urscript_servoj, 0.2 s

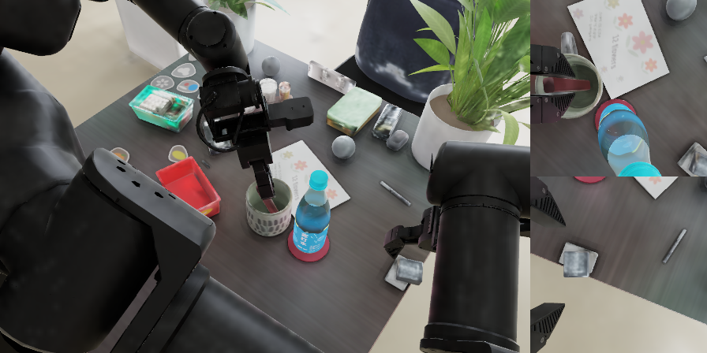R joints -35 -63 27 -104 -57 89 15, 436 -398 98, 15 9 -98, 47 -88 -1, 96. L joints 88 165 73 -100 148 35 61, 348 -91 114, 14 -10 -99, -64 -77 -1, 20. Camera -5 -427 790, 44 42 -79, 70 -72 0
servoj([-0.6128, -1.1079, 0.4780, -1.8186, -0.9918, 1.5590, 0.2618]) # right
rq_move(29) # right
servoj([1.5281, 2.8871, 1.2764, -1.7467, 2.5859, 0.6149, 1.0600]) # left
rq_move(208) # left

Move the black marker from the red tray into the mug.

servoj([-0.6120, -1.1083, 0.4771, -1.8186, -0.9921, 1.5594, 0.2612]) # right
rq_move(27) # right
servoj([1.5314, 2.8855, 1.2799, -1.7469, 2.5849, 0.6165, 1.0637]) # left
rq_move(255) # left
